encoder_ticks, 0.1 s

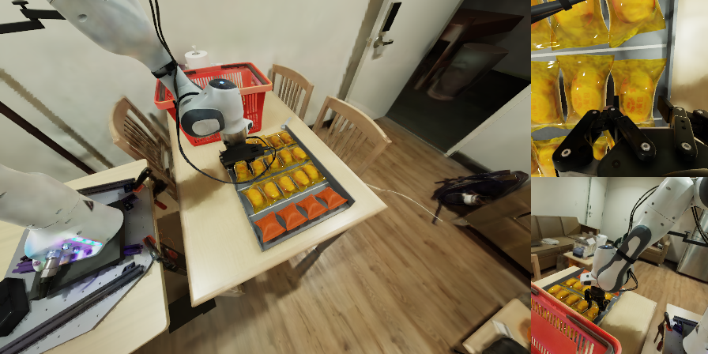R joints 12 25 -9 -135 10 161 -86, 503 18 50, 1 -1 -100, -99 14 -1, 59. Camera 385 -421 575, 29 53 -80, 88 -48 -1
2189,2332,1950,507,2166,3878,1067,59

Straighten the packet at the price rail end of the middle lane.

2171,2365,1967,526,2177,3883,1045,52
